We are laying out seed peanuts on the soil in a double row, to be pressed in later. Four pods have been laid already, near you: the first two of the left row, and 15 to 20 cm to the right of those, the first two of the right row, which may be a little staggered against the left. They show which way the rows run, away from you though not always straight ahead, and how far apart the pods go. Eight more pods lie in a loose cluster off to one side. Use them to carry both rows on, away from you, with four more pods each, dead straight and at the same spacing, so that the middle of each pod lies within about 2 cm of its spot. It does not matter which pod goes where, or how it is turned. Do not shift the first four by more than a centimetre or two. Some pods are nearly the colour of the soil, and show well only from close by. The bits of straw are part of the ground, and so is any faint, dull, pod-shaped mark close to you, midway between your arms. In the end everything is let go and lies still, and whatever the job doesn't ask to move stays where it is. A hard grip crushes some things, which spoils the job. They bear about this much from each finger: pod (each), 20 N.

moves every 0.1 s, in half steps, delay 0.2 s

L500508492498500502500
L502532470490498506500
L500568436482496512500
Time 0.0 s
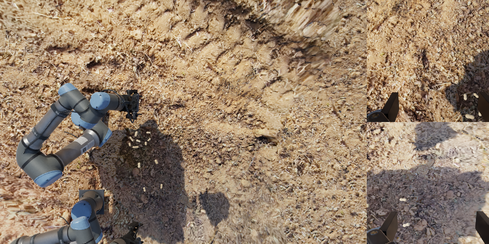C591 R452887101547588502500502400087 L452887265548588498496499400087

L496600404474494520500
L484622378470494526500
L468636364468492534500
L450642356472492538500
L434638360478490540500
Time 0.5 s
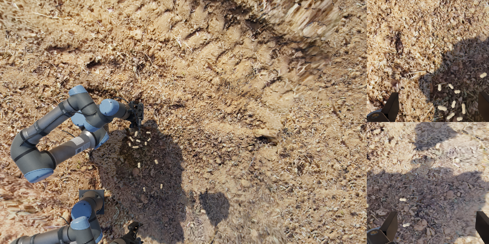C591 R452887101547588502500502400087 L449909244534592481502480402087

L424628372484492538500
L422610394488492536500
L432584422492494528500
L454552452496496518500
L480522480500498508500
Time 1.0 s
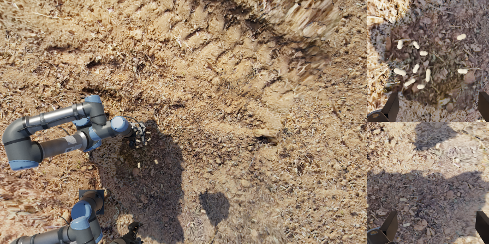C591 R452887101547588502500502400087 L433936216508595470516469406087

L496504496
hold
hold
hold
L502506500
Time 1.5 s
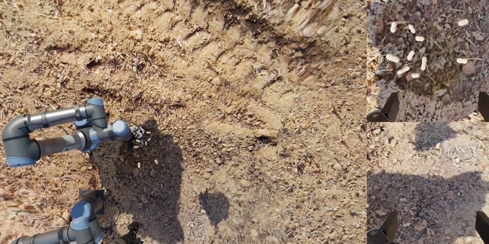C591 R452887101547588502500502400087 L431939214504595470518470406087

L508526496504502500500
L514554492508504500500
L516580486514508500500
L514600482516508500500
L508614476518510500500
L500620470518508500500
L490618468518510498500
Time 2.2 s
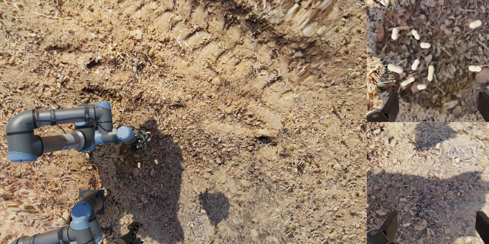C591 R452887101547588502500502400087 L434957211504598480513480403087

L482610468518508496500
L474598472516508494500
L472582476514506494500
L474560484510506494500
L482536490506504496500
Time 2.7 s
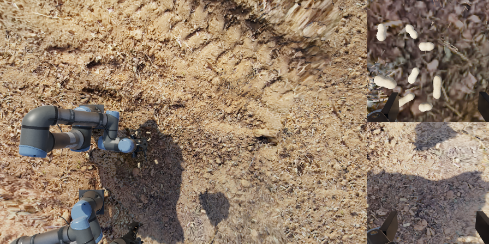C591 R452887101547588502500502400087 L430981204506600493506492400087

L490516496
L498506498
hold
hold
hold
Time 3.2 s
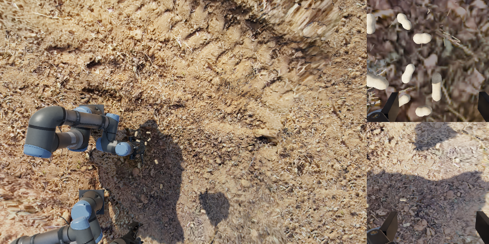C591 R452887101547588502500502400087 L428985203508600495504495400087

hold
L500502500500500500460
L500504500500500500460
L500506500500500500460
L498506500500500502460
L498506500500500502471
